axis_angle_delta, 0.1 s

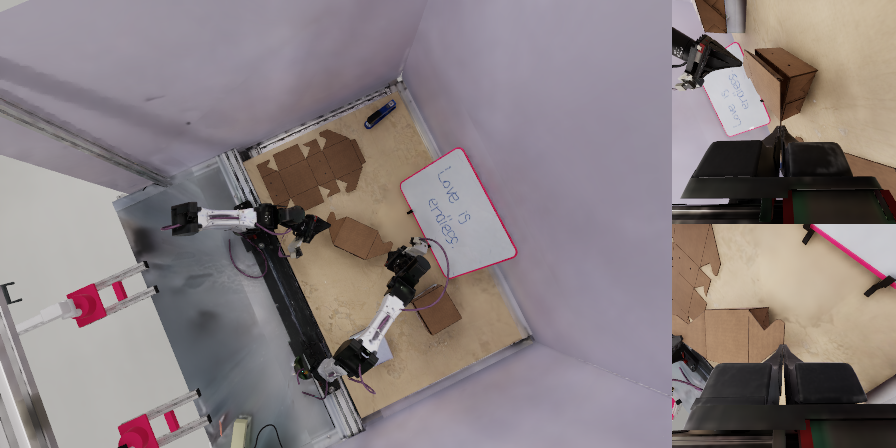R 428 -35 106, 28 59 -76, 57 -74 -36, 0. L 258 159 117, 53 -64 -56, -45 35 -82, 1. Camera 236 43 1490, 4 8 -100, 89 -45 0

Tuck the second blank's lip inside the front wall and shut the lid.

right position: 0.2 0.5 6.4; rotation: -0.53 -0.84 -0.11 13.4
left position: -0.7 1.5 -0.5; rotation: 0.84 -0.50 0.22 1.9; gripper: 0.0
